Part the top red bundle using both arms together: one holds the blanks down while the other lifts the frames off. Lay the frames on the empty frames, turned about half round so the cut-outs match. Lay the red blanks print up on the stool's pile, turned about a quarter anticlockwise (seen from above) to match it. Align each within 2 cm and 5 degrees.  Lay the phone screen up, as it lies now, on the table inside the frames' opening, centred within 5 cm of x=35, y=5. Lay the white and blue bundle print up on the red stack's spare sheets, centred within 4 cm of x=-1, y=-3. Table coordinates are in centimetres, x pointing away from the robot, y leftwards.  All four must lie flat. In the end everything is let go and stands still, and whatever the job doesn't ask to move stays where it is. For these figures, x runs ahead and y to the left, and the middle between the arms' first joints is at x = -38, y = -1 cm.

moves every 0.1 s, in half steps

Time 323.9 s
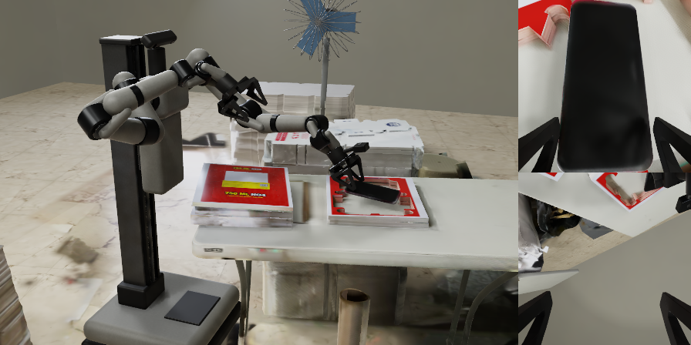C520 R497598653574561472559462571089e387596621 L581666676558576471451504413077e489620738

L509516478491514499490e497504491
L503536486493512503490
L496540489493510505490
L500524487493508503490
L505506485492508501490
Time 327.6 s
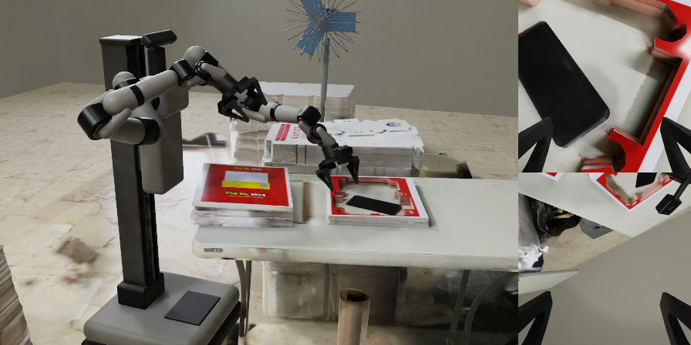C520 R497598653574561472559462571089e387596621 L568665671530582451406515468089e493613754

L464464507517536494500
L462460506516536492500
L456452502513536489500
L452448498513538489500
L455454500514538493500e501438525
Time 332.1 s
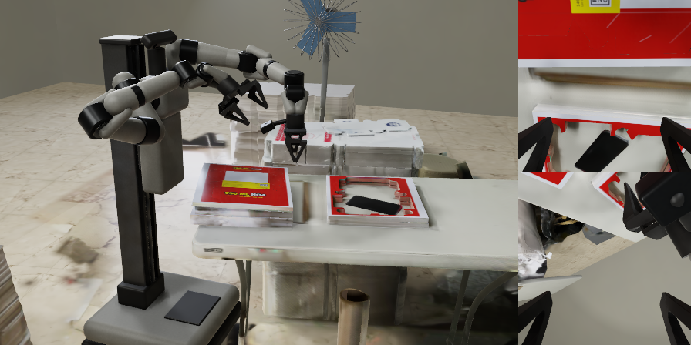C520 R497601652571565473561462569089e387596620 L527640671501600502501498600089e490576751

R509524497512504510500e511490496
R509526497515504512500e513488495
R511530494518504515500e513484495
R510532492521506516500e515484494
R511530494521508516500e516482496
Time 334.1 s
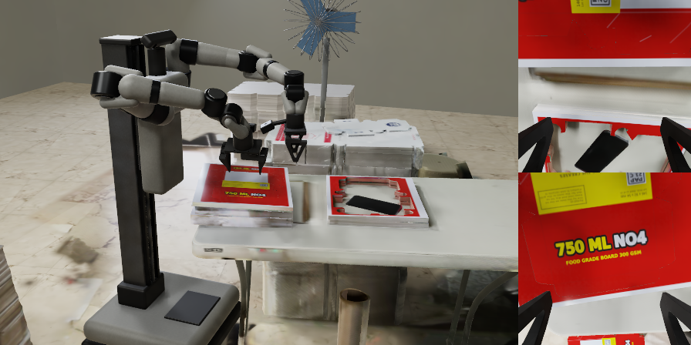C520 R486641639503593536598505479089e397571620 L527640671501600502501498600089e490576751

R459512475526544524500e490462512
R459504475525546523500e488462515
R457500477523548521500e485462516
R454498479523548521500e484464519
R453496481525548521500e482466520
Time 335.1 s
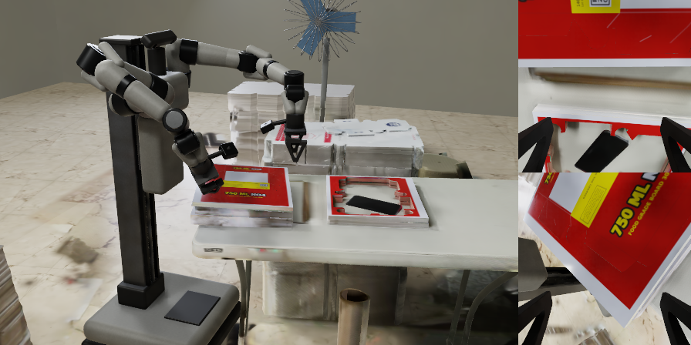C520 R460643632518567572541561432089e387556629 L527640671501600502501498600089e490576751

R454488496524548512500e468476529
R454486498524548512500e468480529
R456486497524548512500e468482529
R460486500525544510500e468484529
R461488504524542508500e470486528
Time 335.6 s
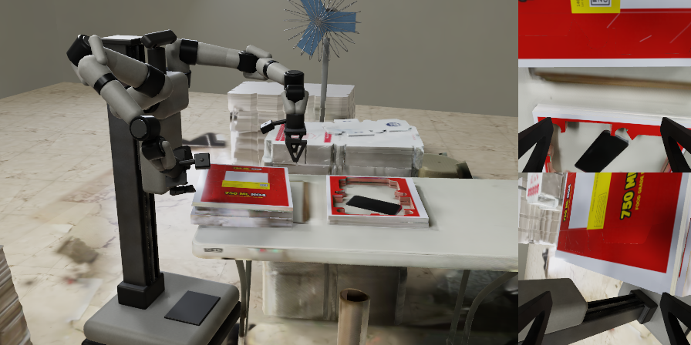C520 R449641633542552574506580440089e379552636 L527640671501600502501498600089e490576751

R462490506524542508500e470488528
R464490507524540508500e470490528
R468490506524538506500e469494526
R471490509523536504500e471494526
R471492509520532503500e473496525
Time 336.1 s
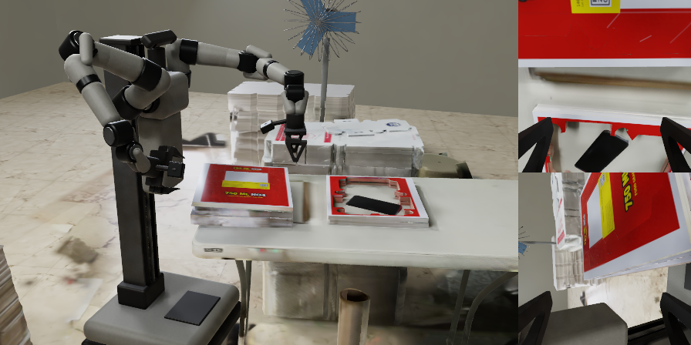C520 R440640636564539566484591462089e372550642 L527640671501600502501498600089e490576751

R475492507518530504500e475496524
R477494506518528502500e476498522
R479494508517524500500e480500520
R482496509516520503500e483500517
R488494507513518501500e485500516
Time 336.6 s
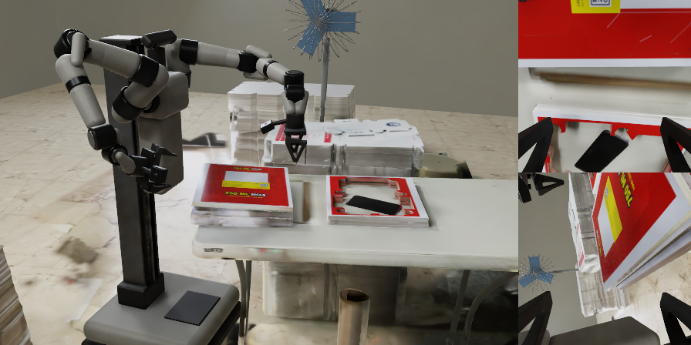C520 R435639639576531557476595481089e367550647 L527640671501600502501498600089e490576751

R489496504511516500500e486500514
R488498502509512501500e489500510
R492498501507510502500e493500509
R494498500504506500500e496500506
R496500500e497500503
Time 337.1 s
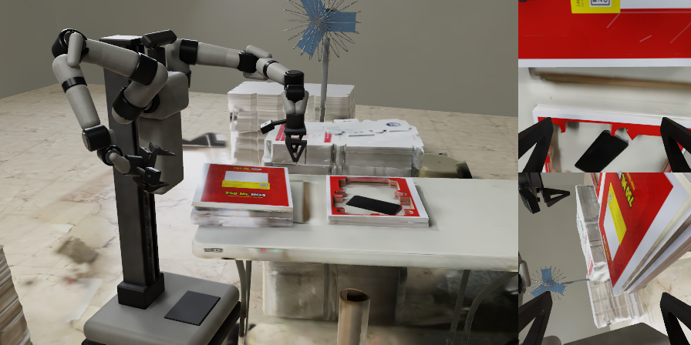C520 R433638640581528552475596488089e365550649 L527640671501600502501498600089e490576751

hold
hold
hold
hold
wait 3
L503530501
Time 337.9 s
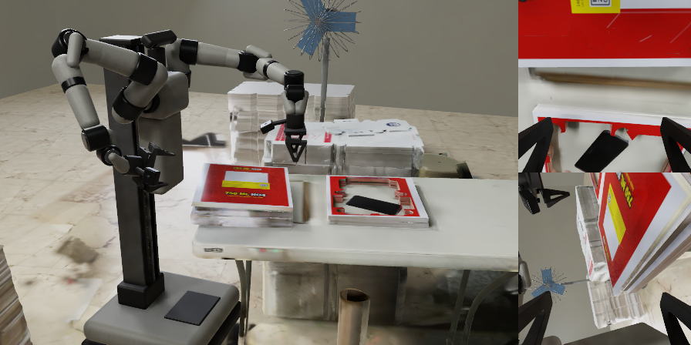C520 R432638639581528552474596489089e365550649 L527640671501600501501499600089e490576751

L505560502
L506576504
L506580504
L506576500e503528484
L502574499e502528482
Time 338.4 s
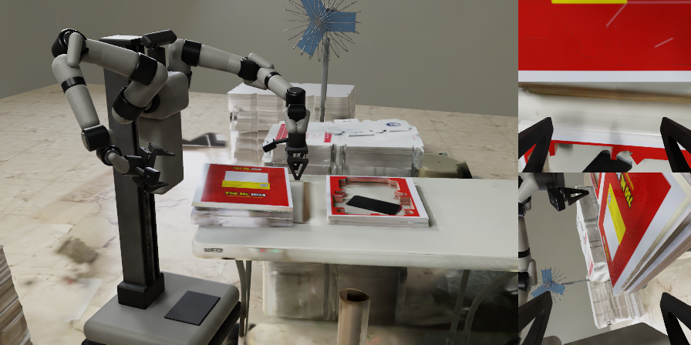C520 R432638639581528552474596489089e365550649 L529657672501600501501499600089e491583749

L500566500
L499558496
L482536498
L466514500
L461500498
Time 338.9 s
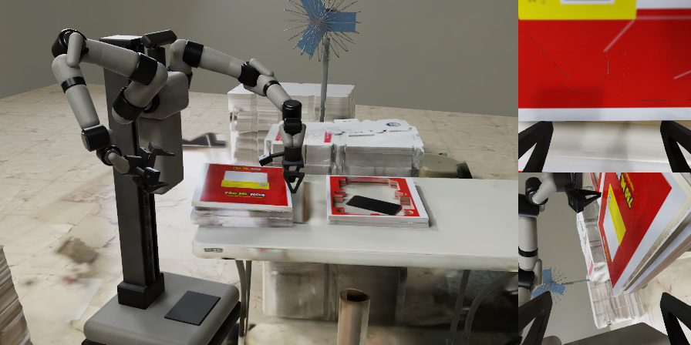C520 R432638639581528552474596489089e365550649 L525667672502600502501498600089e492586749

L460496496
L456498495
L453498494
L451498495
L452498497
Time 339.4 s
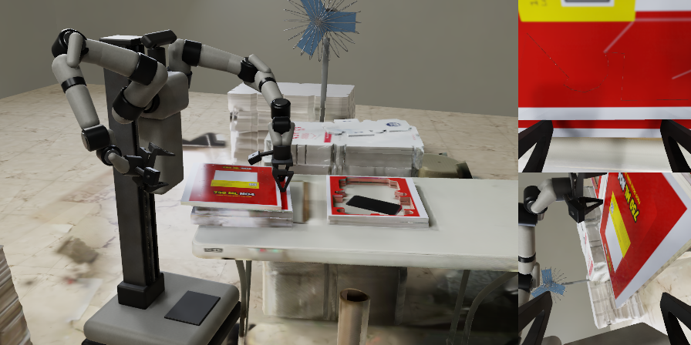C520 R432638639581528552474596489089e365550649 L517666672502600502500498600089e491583753

L471488496
L490478495
L473464497499502503484
L446452499501506502483
L435468503503514501491
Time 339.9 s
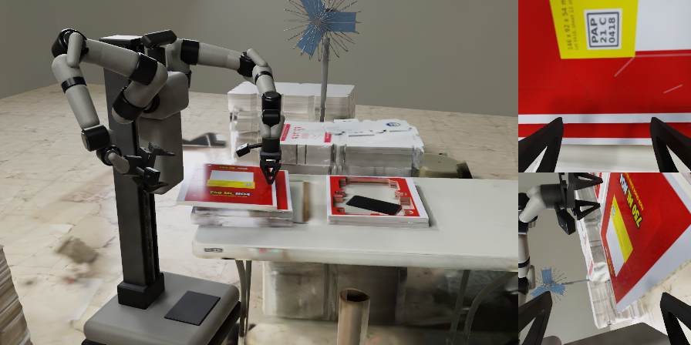C520 R432638639581528552474596489089e365550649 L506658669500600499506501600071e490579755

L436492511504520500500
L448506515504518500500
L444506510503522501500
L439500503501528502500
L458502501501520502500
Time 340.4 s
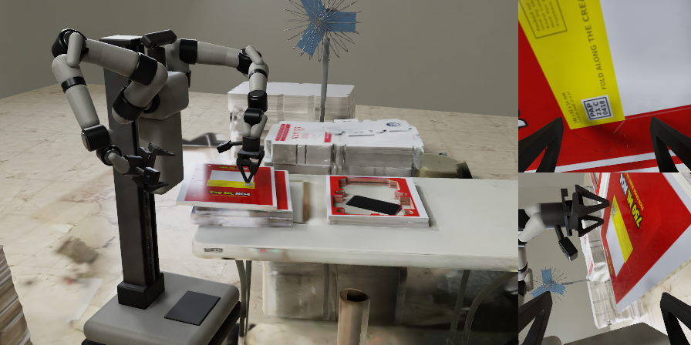C520 R432638639581528552474596489089e365550649 L490659671497600501525499597071e489576756

L459502498500520500500
L454502498498524501500
L454502498499522503500
L465502498501516502500
L470504499500516500500
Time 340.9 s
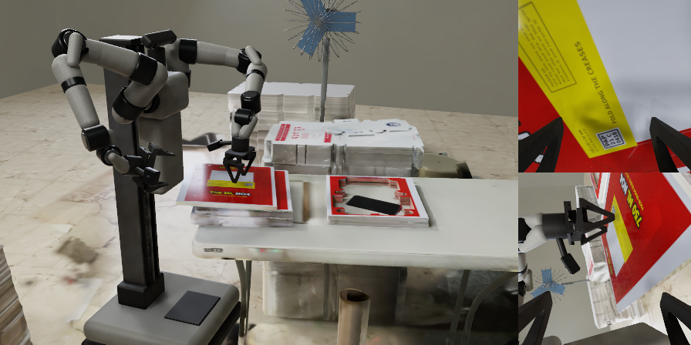C520 R432638639581528552474596489089e365550649 L481659672495600502539500592071e489576755

L468504499500516500500
L473502497498512501500
L480502499498510501500
L485502499500508500500
L493506498
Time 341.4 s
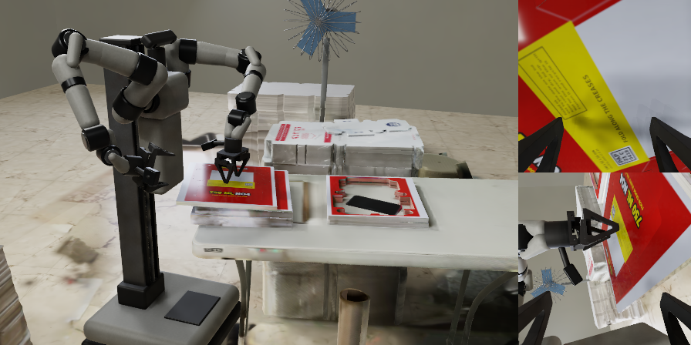C520 R432638639581528552474596489089e365550649 L476660672494600502547501588071e489576754

L497510497
L498516501
L499516498
L502512499
L501506497
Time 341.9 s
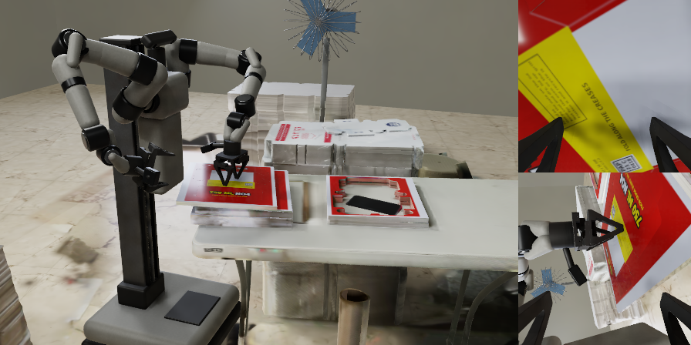C520 R432638639581528552474596489089e365550649 L476662672495600503548500588071e489577753

L501504497
L501504497
L501504497
hold
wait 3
R501522504508500488473
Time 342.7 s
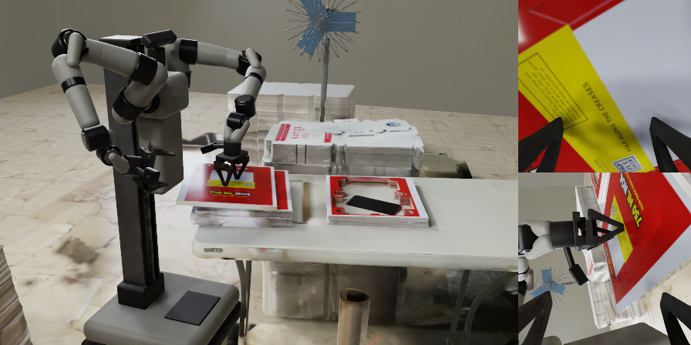C520 R432639639582526552476596490083e366551648 L476662672495600502548500588071e489578753

R502544506516500475473 L500502500
R503566509518498474460 L500504500
R507572512515498477474 L500504500
R505548509510498486486
R503550507506498493500 L500504500
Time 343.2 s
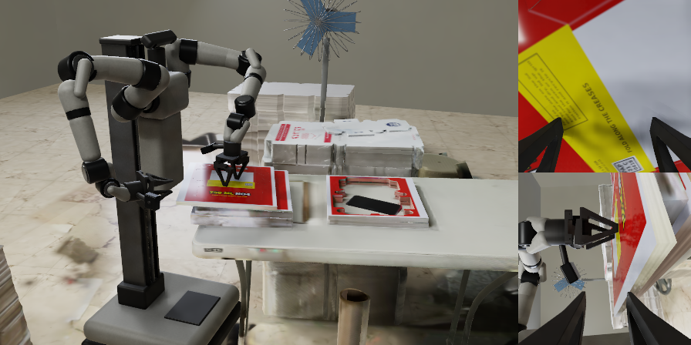C520 R433652640584506554492600501033e373564634 L476662671495600502548500588071e490578753

R504560499 L500504500
R501552502 L500504500
R506522511
R513508506
R526506514
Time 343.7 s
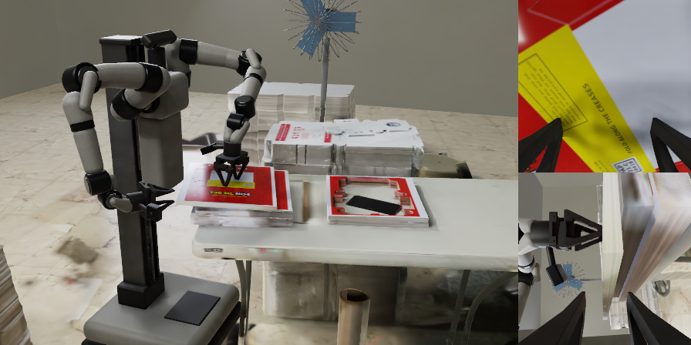C520 R434660641584505554493600501034e377570630 L476663671495600502548500588071e490578753

R536504523
R539500526
R535500519
R526498514
R523498511
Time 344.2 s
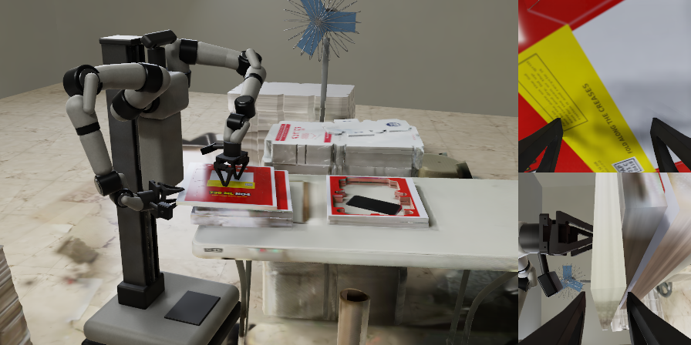C520 R440661646584505554493600502034e378571629 L476663671495600502548500588071e490578753

R522498507
R520498508
R520498508
R520500508
R517498504
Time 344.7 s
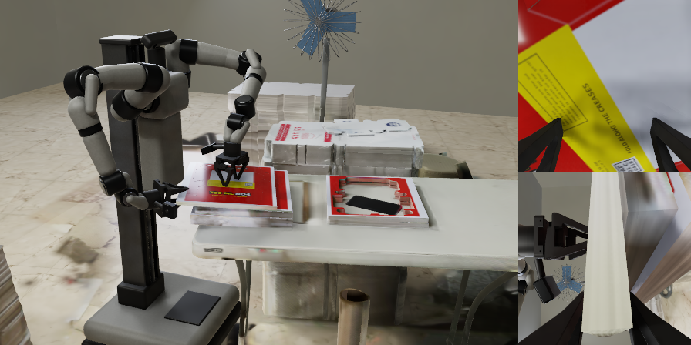C520 R443661648584505554492600502034e378572628 L476663671495600502548500588071e490578753

R511500500499500498466
R508504499499502498466
R508502499499502498481
R508502499497500499491
R506502498497500499491
R506502498497500499491
R506502500
R506502500
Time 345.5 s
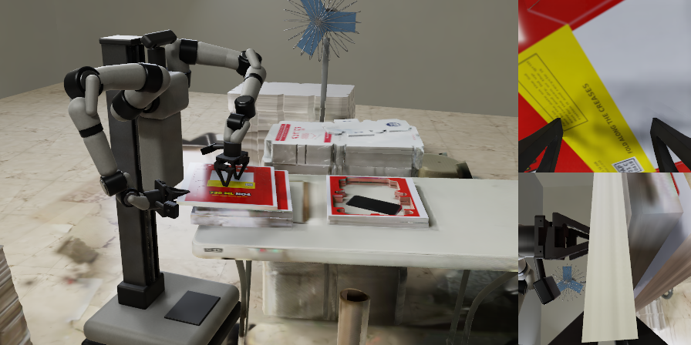C520 R444661648584505554493600502010e378572628 L476663671495600502548501588071e490578753

R506502498
R506502498
R506502500
R506502500
R506502500
R504502500
R506502500
R504502499
R504502499
R506490498
R504478499
R504462500501500497491
R504448500504500494491
R504442500504500492491
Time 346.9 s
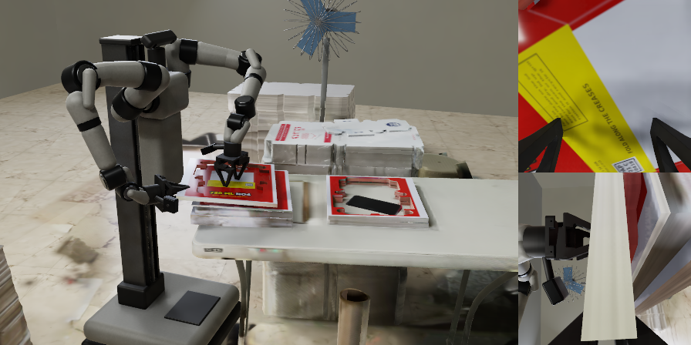C520 R444656648584505553493600502010e376568631 L476663671495600502548501588071e489578753

R504440500504500492491
R504450500502500493491 L498470501
R506462498 L499440503
R506476500 L501446502
R505476502 L512440504502502495500
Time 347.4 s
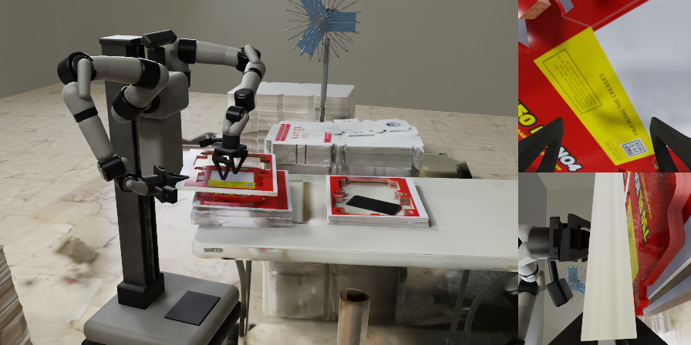C520 R444649648585503553494600502010e372563635 L474656670493600499548504588071e489574754

R505472502 L510434511507502495500
R504476500 L511442507504502494500
R504478500 L511442507504502492500
R505474502 L507434514507500495500
R505476502 L510442509504500494500
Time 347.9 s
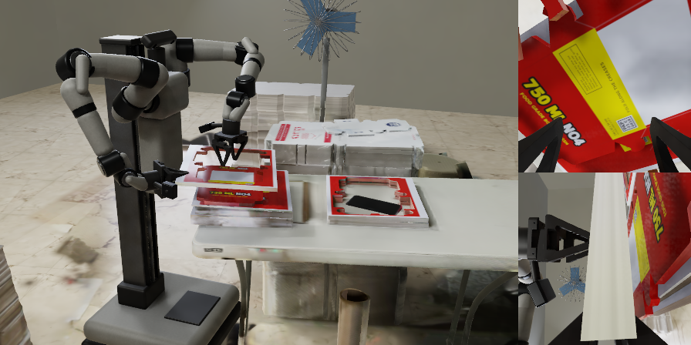C520 R444645648585503553495600503010e371562636 L475643670493600500547504588071e487569756

R524478502501484497491 L512440508504502494500
R541476502501472497491 L506434515507502495500
R537480501500480494491 L510442509504502494500
R530488506502480495491 L534468522504510492500
R532492505504472499491 L554488542506516493500e492488520
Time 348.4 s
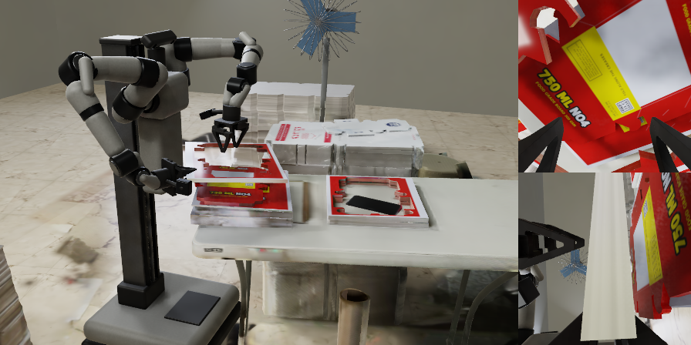C520 R451643648574504567494600501010e375565632 L476634672493600500552504585071e485565758

R546490502502466495491 L575488547504516492500e494488524
R545488507504466494491 L575484542501516491500
R540492509505466496491 L567484537500518494500
R539492507504468494491 L568482534500516494500
R538492505504468494491 L570484538502516493500
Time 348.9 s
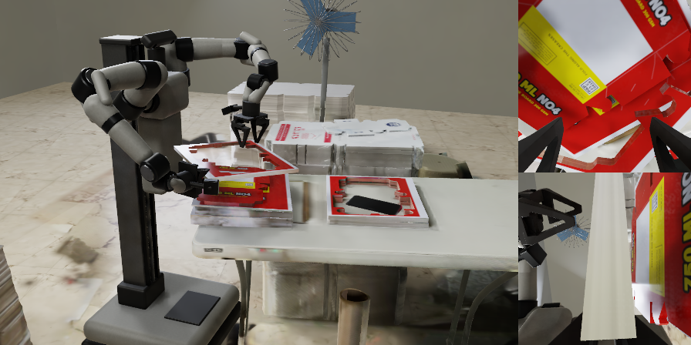C520 R460643648551503586496600499010e385574624 L492632680495600500564503577071e486565762

R536492506504468494491 L570484540502518493500e498496507
R534490506504470494491 L568486541503516490500e497494503
R528490507505474496491 L556486530501512491500
R522492507505480496491 L537484518499512496500
R514492503505490496491 L524484508497506497500
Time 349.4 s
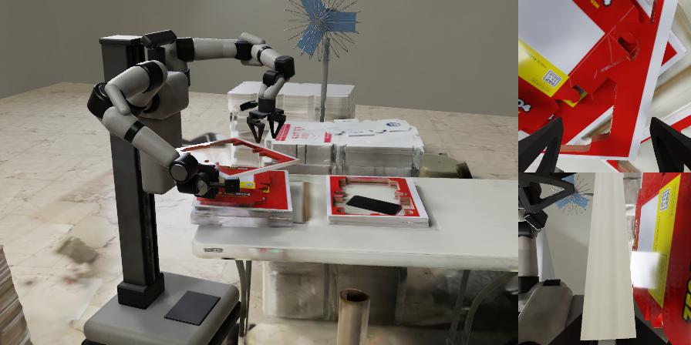C520 R467643648531501595499600499010e395582620 L505631688499600502572500569071e486566763

R507490502506496498491 L522488509499506496500
R503490501 L522486509499508496500
R504490500 L527486509499506496500
R504490500 L521488509499504496500e497492497
R504490500 L518488508499506496500e497490497
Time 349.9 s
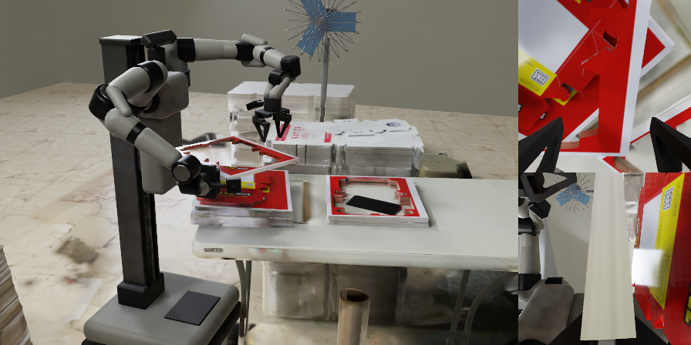C520 R467642649530500595499600500010e396583620 L509631691499600501575500566071e487567763

R502492499 L515486505499506496500
R502494499 L516486503499506496500
L513486501499504496500
Re492506496 L510484498
Re492506496 L504486499
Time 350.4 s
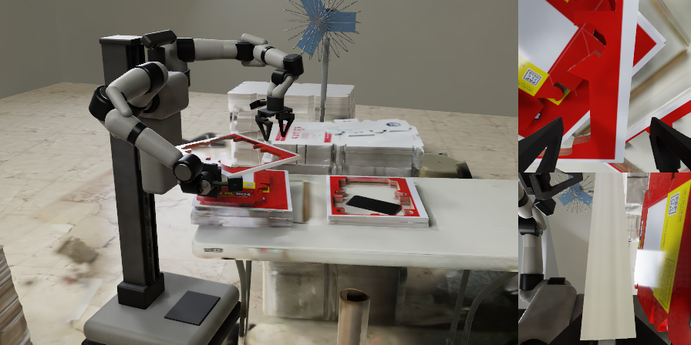C520 R468641648530499595501600501010e395584619 L512631692500600502576499565071e487567762

R495504504 L504486499
R494506500 L504488499
L504488499
R503496497 L504486499
L504490499
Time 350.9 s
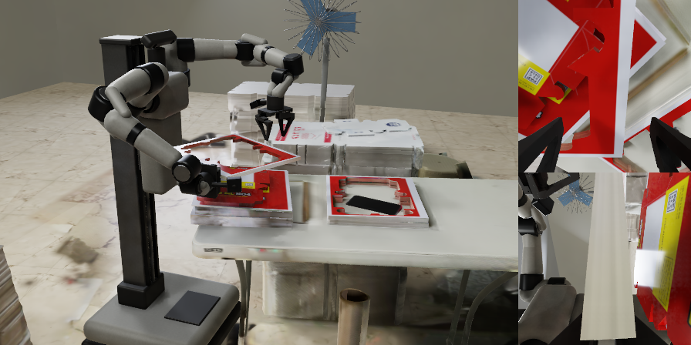C520 R467642649530499595500600501010e395584619 L512630692500600501577499564071e487567762

L503494501
L503496501
hold
hold
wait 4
L506524500
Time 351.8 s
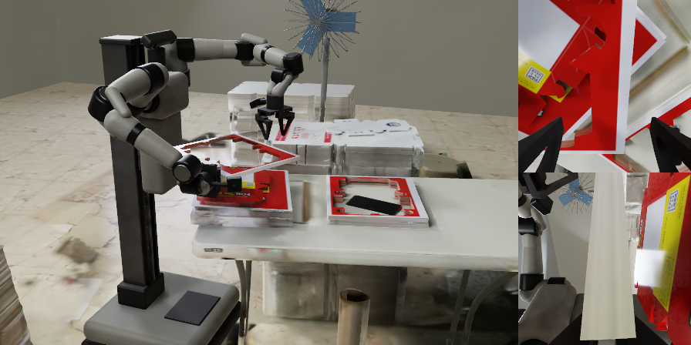C520 R467642649530499595499600502010e395584619 L512630691500600501577499564071e487567762

L508544499
L506556500503498503500
L504550499
L503534497
L501524497
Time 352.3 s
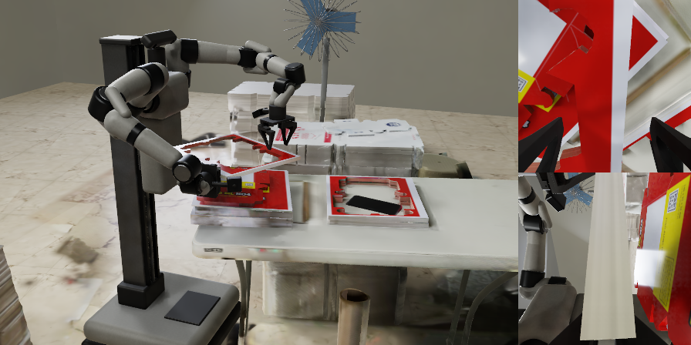C520 R467642649530499595499600502010e395584619 L514639692502600502577497564071e490573762

L499524498
L499522498
L497516497
L497514497
L497514497
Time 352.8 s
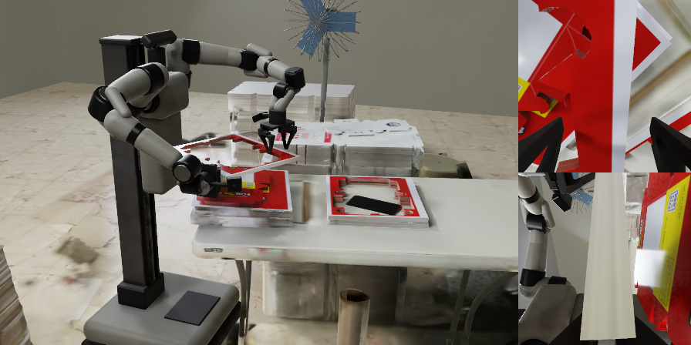C520 R467642649530499595499600502010e395584619 L514642692502600503577497563071e491576763

L497520497
L496518495
L497512497499498503460
L496506495497498503460
L496504495497498503460
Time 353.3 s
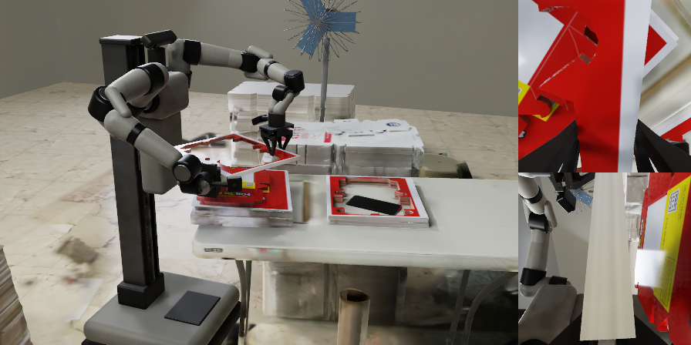C520 R467641649530499595500600502010e395584619 L513644691502600502578497563040e491578763

L500504500499498503460
L500504500499498503461
L500504500499498503461
L500504500
hold
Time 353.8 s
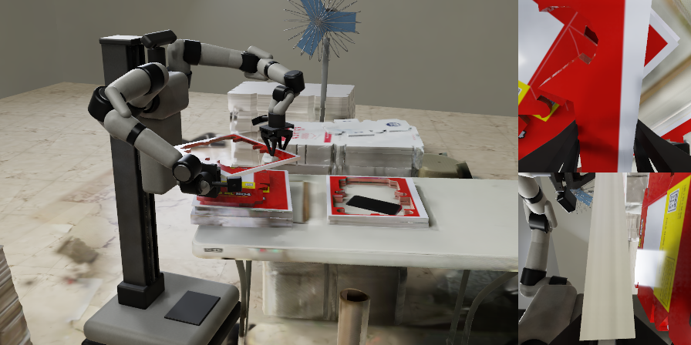C520 R467641649530499595499600502010e395584619 L513644691501600502578498563040e491578763

hold
hold
hold
R500502500500500500531
R500502500500500500531
R500504500498500501525
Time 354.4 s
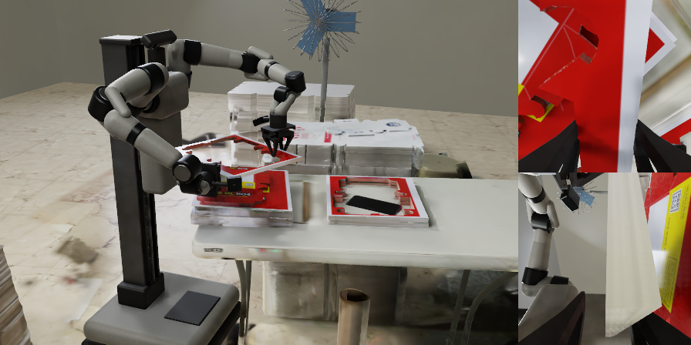C520 R467641649530498595500600503037e395584619 L515645692502600503577497564040e491578763

R500504500498500501506 L494498496
L494498496
L494498496
L495498498
L497498497
